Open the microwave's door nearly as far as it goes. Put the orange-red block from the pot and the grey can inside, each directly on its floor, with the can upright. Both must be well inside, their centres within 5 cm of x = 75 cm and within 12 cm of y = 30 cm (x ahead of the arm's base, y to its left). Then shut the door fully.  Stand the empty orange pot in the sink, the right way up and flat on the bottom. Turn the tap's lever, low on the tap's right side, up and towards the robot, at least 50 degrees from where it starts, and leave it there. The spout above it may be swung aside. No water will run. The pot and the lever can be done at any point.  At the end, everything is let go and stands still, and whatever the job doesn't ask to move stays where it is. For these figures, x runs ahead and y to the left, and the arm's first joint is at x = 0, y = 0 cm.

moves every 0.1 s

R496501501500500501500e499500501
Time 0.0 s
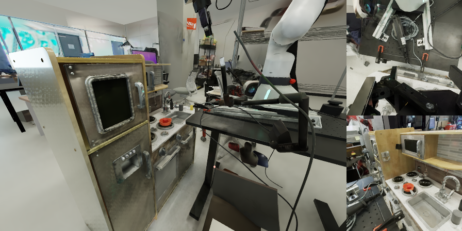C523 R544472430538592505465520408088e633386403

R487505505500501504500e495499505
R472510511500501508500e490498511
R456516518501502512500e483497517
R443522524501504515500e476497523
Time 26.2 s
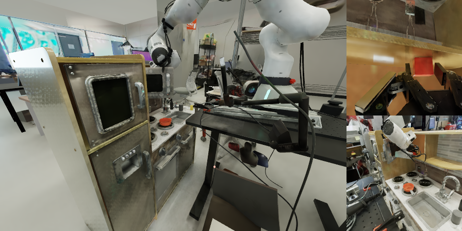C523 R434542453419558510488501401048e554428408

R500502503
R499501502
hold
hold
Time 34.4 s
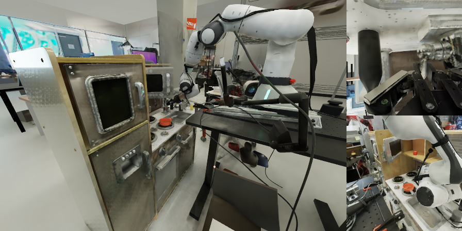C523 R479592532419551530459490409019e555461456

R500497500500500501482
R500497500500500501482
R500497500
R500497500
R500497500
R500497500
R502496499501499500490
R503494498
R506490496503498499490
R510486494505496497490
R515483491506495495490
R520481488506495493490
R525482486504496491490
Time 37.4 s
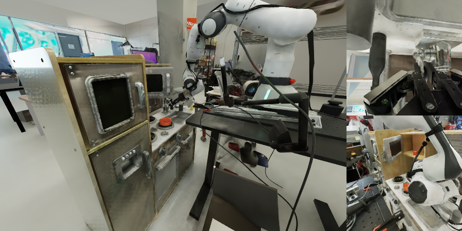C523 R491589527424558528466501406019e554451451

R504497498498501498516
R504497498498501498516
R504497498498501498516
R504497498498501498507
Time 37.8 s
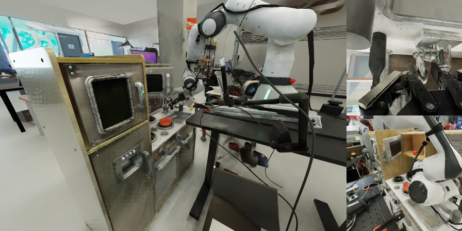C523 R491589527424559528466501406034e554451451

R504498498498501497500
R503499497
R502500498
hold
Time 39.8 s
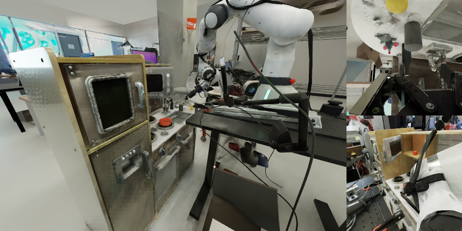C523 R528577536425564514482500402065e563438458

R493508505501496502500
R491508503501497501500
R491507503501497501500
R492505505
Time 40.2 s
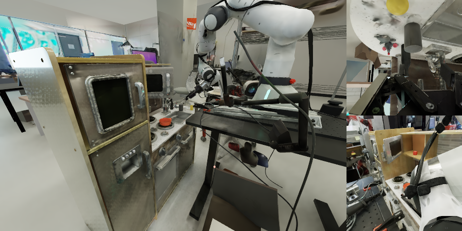C523 R527578536424564512484500401065e562440458

R493504506
R494504505
R496504504
R498503502
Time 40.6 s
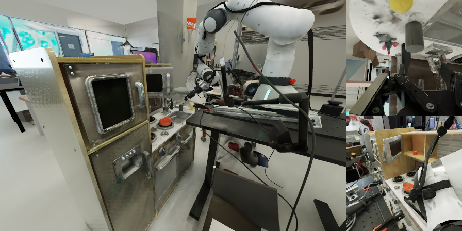C523 R526579537424564511486500401065e561442459

hold
hold
R500498501
R500497501
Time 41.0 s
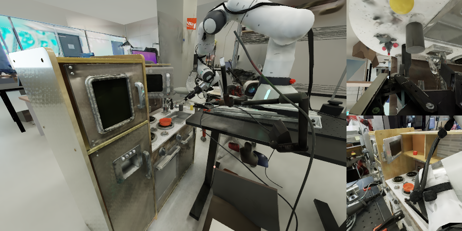C523 R526579537424564511486500401065e561443459

R500498500
R500498499
R500498499
R500498499
R498501499
R497504500
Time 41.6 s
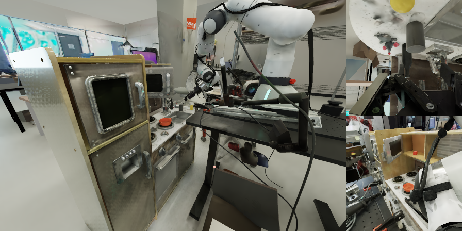C523 R525579537423563512485500401065e561443459

R491513502500501500500
R486522504500502500500
R481532505
R479539507499503499500
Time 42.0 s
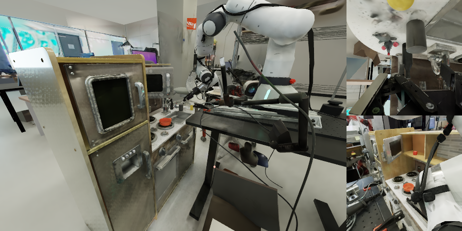C523 R521582538423562513484500401065e560447459

R481541508499503498500
R482539509
R486534509
R489529510
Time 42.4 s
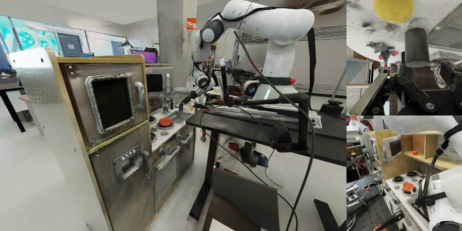C523 R516591538423563513483499401065e558455459

R492522509
R495517509
R497512508
R499509508
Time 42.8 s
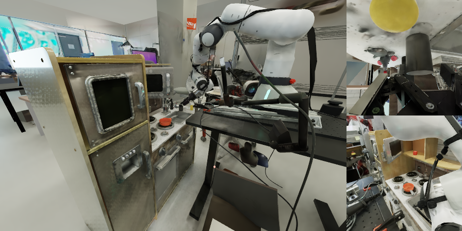C523 R514594539423563513483499401065e558459459

R500507507
R501506506
R501506505501502499460
R501506505501501499460
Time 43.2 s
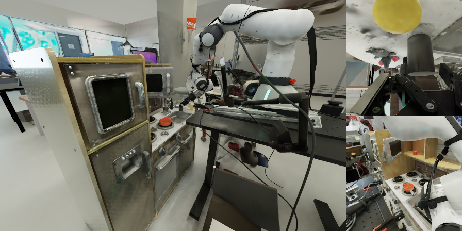C523 R515595539424563514482500402057e558459460

R500505504501501500460
R500504503501500500460
R501503502501500500460
R501503500501499499460
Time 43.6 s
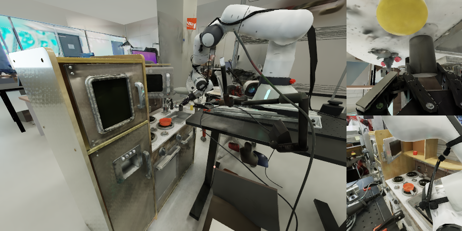C523 R514595541423563515481499402043e559459461

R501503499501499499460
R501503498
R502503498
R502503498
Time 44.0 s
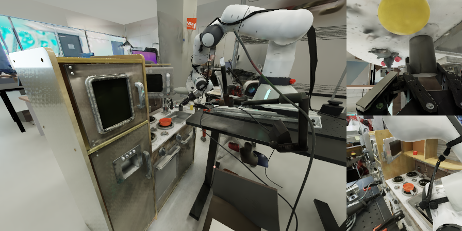C523 R514595541423563515481500402043e559459461

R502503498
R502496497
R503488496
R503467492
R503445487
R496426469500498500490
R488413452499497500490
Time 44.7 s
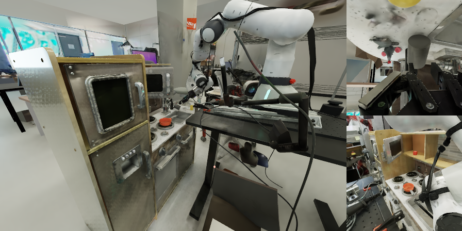C523 R513587540424563515482502402031e558451458

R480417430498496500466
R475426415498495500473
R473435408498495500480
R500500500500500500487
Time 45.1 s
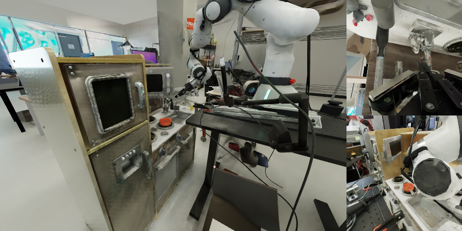C523 R502569522424564512487503401002e558434446

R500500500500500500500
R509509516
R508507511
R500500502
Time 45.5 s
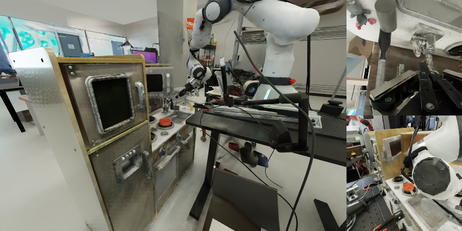C523 R505572525425565513486504401001e557435446

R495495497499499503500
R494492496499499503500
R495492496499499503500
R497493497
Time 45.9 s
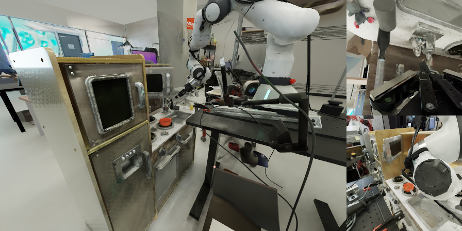C523 R504572524424564512487503401001e557435446

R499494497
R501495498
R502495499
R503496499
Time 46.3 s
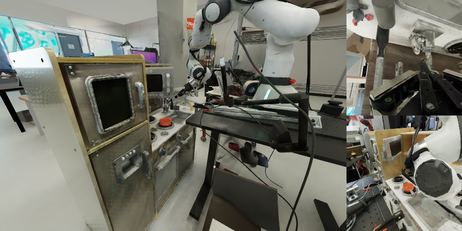C523 R503571525424563512487503401001e557435446

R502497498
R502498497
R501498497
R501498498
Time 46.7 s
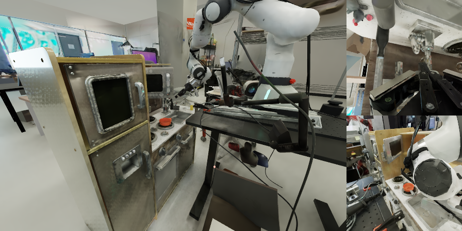C523 R503571524424563512487503401001e557435446

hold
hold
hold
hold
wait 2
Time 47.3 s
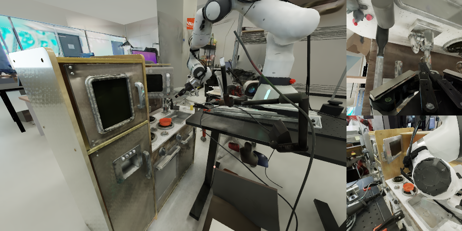C523 R504570524424563512487503401001e558434446

R502504503499501497514
R504507507498501494506
R510515515497502486519
R515522523495502477510
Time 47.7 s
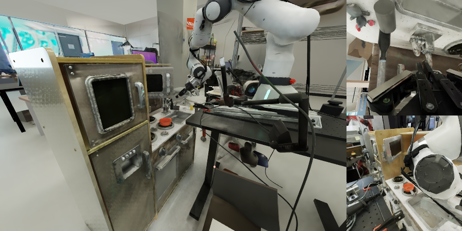C523 R506571525428568511485500401014e557435446

R515530530494503471531
R514537536494503468521
R510546536496503469528
R507553535497503471521
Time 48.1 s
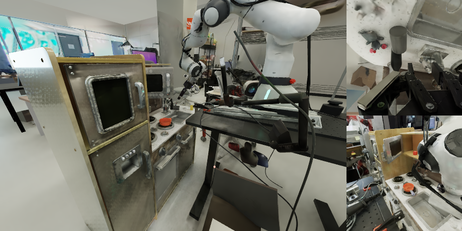C523 R511577532449586507481496402042e555440446

R503554531498502476517
R500552527499502480507
R499543523501501485506
R498533520502500489500
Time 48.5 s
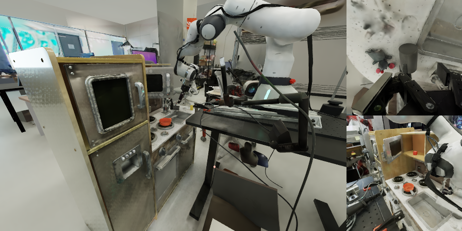C523 R512588537465594504477496403055e552452446

R497523515502500493500
R497515513502499495500
R498511510502499496500
R498509509502499497500
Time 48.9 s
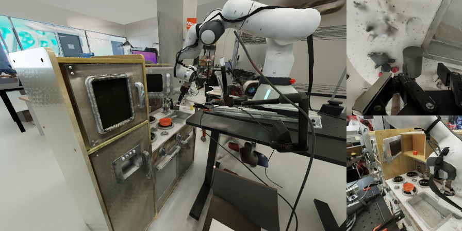C523 R512590539468595505477497403056e551456447

R499509507502499497500
R499509507502499497500
R500509506502499497500
R500508505
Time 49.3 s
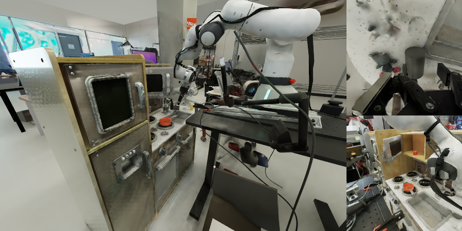C523 R512592540470595506477499403056e551458447

R500505503
R500502502
hold
R500497500
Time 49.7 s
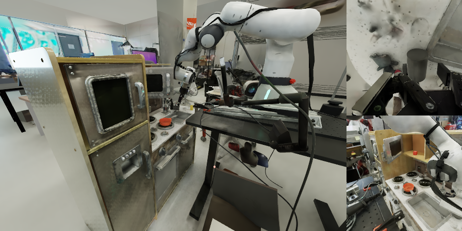C523 R512593541471595507478500403056e551460447

R500497500
R500497499
R500498498
R500498498
R500498498
R500498498
R500498498
R500498498
R500498498
R500498498
R500499498
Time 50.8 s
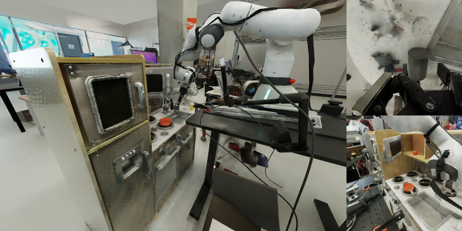C523 R511593541471595507478500403056e551460447

R501499498
R501500497
R501500497
R500500498
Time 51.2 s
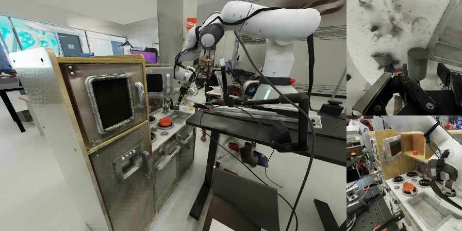C523 R512593541471595507477500403056e551459447

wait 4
R499504500500498500500
R498507500
R495514501500496501500
R492522503500494501500
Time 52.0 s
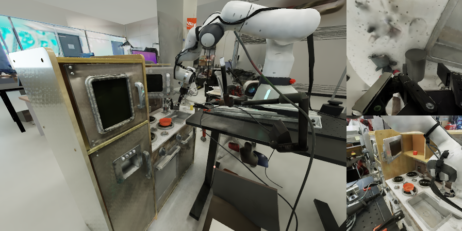C523 R512593540470595506478499403056e551459447

R490527505500494501500
R489532508501494500500
R490532509501495499500
R491531508502496499500
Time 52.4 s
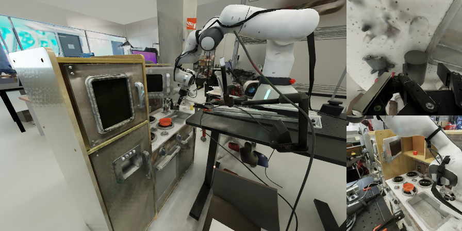C523 R510599540469595504481498402056e552463450

R492526507502497499500
R493522506
R494517507e504519507
R494513507e504515507
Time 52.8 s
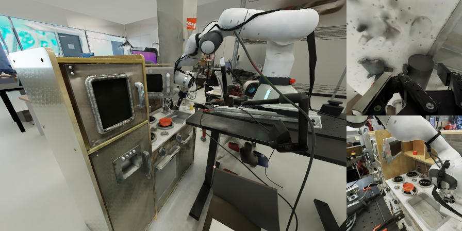C523 R509602539469595503483498401056e552467451

R496511508
R497509508
R497509507502500500460
R497509506502500499460
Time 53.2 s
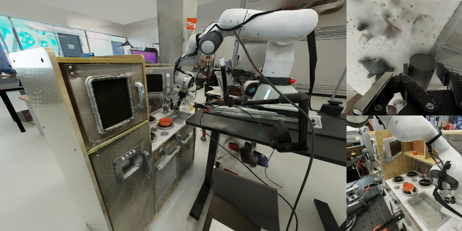C523 R508603540469595503483498401048e553467452

R498509505502499499460
R499508503501500499460
R501508502501500499460
R502508501500500499460
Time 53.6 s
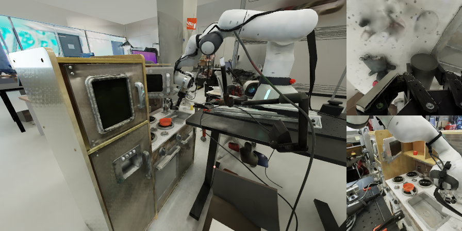C523 R507603541469595504484499401043e553468452

R502508501
R503508500
R503508500
R503508499
R504504499
R505501499
R509491497
R513482496
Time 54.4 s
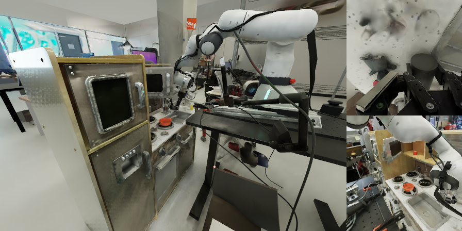C523 R507603542469595504484499401043e553468452

R523475489500496499490
R532468482500491499490
R543466469500484500490
R550466458499478501490
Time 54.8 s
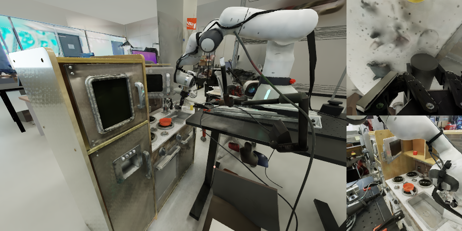C523 R516601540472596504493502400043e553464452

R556470452497474502490
R559474450497473503490
R557479454497474504490e512449503
R554482459497476505490e513455506
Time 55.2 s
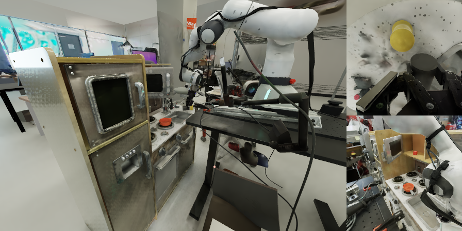C523 R534600532475597496519501402043e554455452

R546485464497479506490
R540487467497481506490
R528494472497486506490
R517500476497490506490
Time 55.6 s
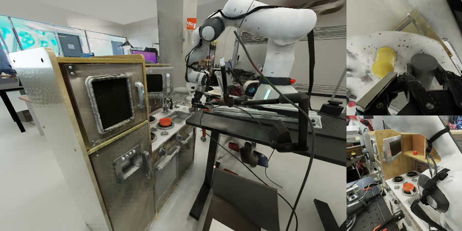C523 R546602527476597490535499406043e556452455

R507502480498494506490
R501503484498496505490
R500504485498498504490
R500506485498499504490
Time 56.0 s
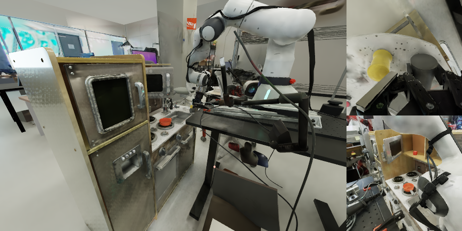C523 R548603526475596489539499408043e557452456

R500506485498499504490
R501506485498499504490
R500506485498499504490
R500506485498499503490
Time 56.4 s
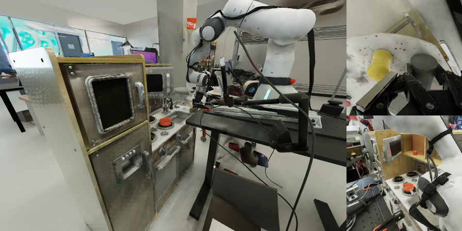C523 R548603526474596488539499408043e557452456

R501506485498499503514
R501506485498499503514
R501506485498499503514
R500504487499499503508
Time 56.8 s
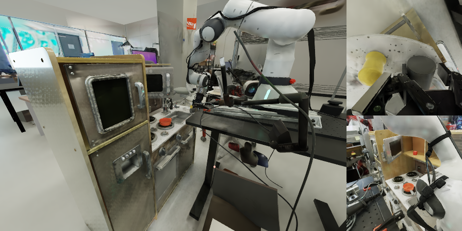C523 R548606523474596487540498408057e557453457

R499497494500499503500
R497491499
R497491499
R499491499
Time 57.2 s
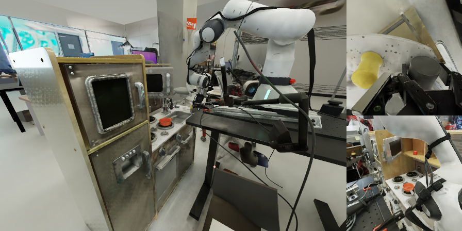C523 R548607522473595487540499409057e557454457

R499491500
R500492500
R500493500
R500495499501501498500
